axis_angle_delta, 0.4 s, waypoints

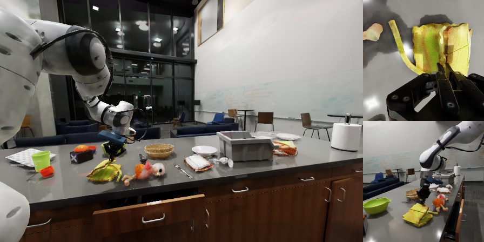R 368 -518 101, 30 14 -94, 87 37 33, 9. Camera -337 -14 416, 44 -89 -12, -90 -44 -1

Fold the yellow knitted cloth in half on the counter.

position: -0.4 -0.5 -1.2; rotation: 0.12 -0.96 -0.26 2.8; gripper: 0.0
